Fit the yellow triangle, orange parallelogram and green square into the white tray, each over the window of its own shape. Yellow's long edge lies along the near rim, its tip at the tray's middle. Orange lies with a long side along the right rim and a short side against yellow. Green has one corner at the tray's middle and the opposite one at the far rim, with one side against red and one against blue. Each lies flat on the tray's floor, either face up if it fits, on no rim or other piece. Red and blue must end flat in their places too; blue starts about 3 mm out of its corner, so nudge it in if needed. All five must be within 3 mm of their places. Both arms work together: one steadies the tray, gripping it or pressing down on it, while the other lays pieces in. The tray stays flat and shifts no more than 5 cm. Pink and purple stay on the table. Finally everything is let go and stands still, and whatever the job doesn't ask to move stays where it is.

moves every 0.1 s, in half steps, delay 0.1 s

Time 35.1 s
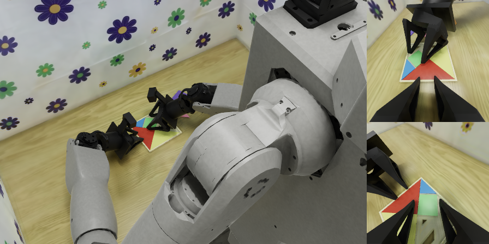C554 R472764439423564502512511599059e615729399 L466765424564556552558508419030e463712295

R485476501501500508500 L499504496
R485478501500500506500 L501504496
R485478501500498506500e495498510 L501504496
R490482501e497498510 L501504496
R493488504 L501504496
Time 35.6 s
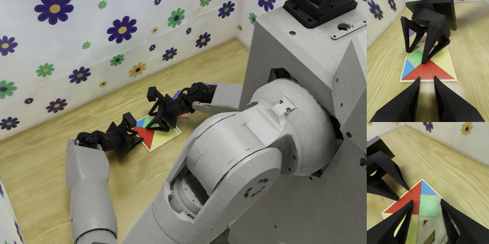C554 R471762438422562502511511599059e615729400 L466765424564556552558508419030e463712295

R496494501 L499504498
L501504497
L501504496
R498498501500506500500e501500496 L501504496
R497498503503516501500e500502487 L499504496
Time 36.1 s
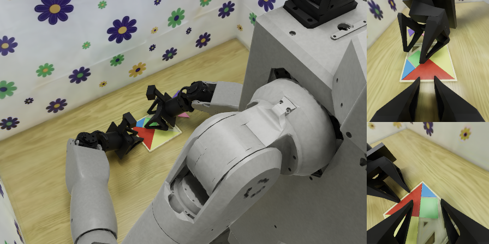C554 R470761439421562503513511599059e615729400 L466765424564556552558508419030e463712295

R499500498500524500500e501504478 L501504496
R502502487497518499500e504504480 L501504496
R502506480496508499500e501502485 L501504496
R498504488 L501504497
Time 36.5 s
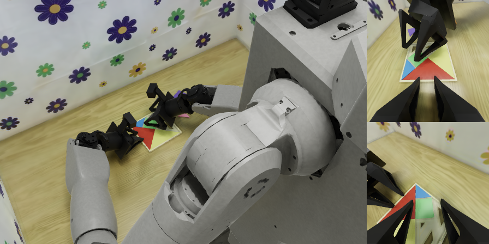C554 R470761440422562513525510596059e616729398 L466765424564556552558508419030e463712295

R499502496 L501504496
L501504496
L499504496
L501504497
L501504496
L501504496
L499504496
R509506501500500500461 L501504496
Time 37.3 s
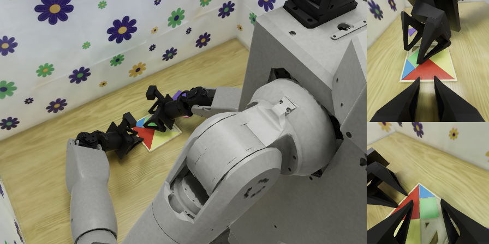C554 R470761439422562513525510596059e616729397 L466765424564556552558508419030e463712295

R514512504500500500461 L501504496
R512512504500500500475 L501504496
R507508502500500500495 L501504496
R507508502 L499504496
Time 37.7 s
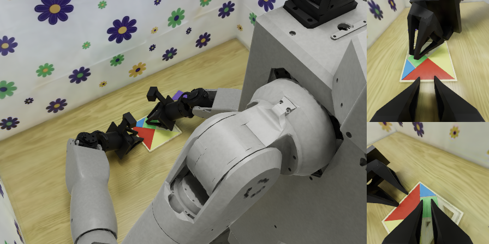C554 R471762439422561513525511596019e616729397 L466765424564556552558508419030e463712295

R504512501 L501504496
R504516501e506498513 L501504496
R503514501e507496515 L501504496
R505514503 L499504496
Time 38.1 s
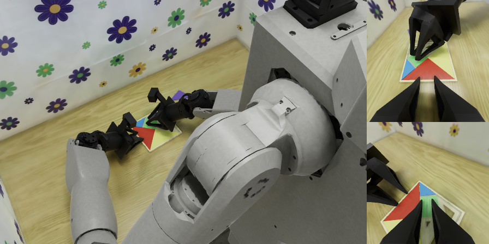C554 R471765438422561512525512596019e617729397 L466765424564556552558508419030e463712295

R501508508 L499504496
R501504510502496499500 L499504496
R502502512502492499500 L501504496
R504502511501494497500 L501504496
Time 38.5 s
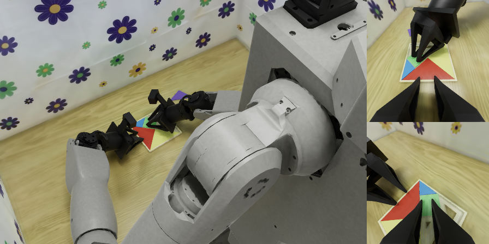C554 R471765438421560511522512597019e617729399 L466765424564556552558508419030e463712295

R504502511 L501504496
R502502506 L501504496
R501502504 L499504496
L501504496
L501504496
L499504496
L501504496
L501504496
L499504496
R494490502 L501504496
R487480505 L501504496
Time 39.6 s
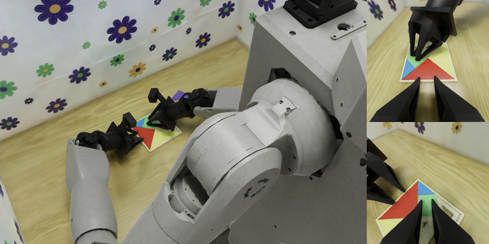C554 R471765439422561510521511597019e617728401 L466765424564556552558508419030e463712295

R489476504 L501504496
R490472501 L501504496
R496480499 L501504496
R495480497 L501504496
